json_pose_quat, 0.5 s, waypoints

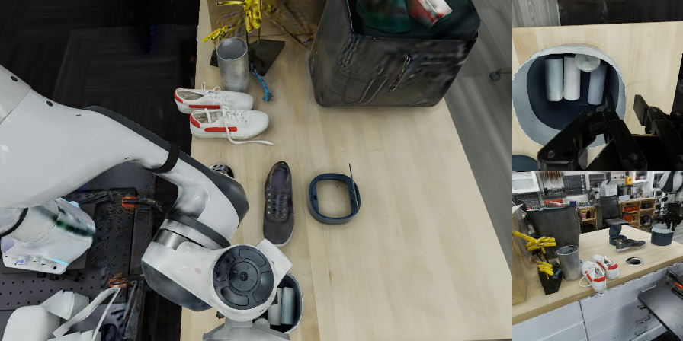R 447 -189 120, -6 2 -100, -100 6 6, 31. Camera 481 -261 845, 2 46 -89, 100 -6 -1
{"arm": {"position": [0.447, -0.189, 0.120], "rotation": [0.015, 0.685, -0.728, -0.025], "gripper": 0.031}}

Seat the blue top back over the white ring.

{"arm": {"position": [0.468, -0.168, 0.164], "rotation": [0.010, 0.686, -0.727, -0.022], "gripper": 0.040}}
